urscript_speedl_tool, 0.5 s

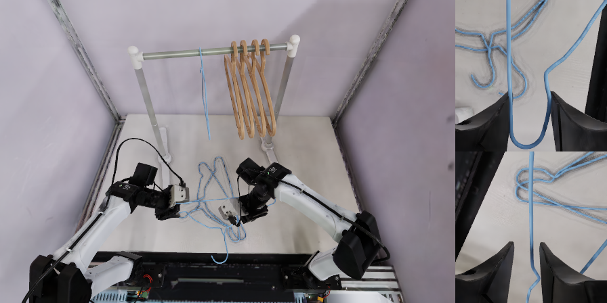R 85 802 288, -37 90 -22, -50 1 87, 28. L -165 821 318, 70 71 10, 12 2 -99, 39. Camera 958, 1 82 57, 100 -1 0

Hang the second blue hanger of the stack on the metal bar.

speedl(in_tool([0.004, -0.020, -0.084, -0.27, 0.08, 0.41]), a=5) # right
rq_move(193) # right
speedl(in_tool([-0.021, -0.005, -0.027, 0.01, 0.19, -0.33]), a=5) # left
rq_move(255) # left
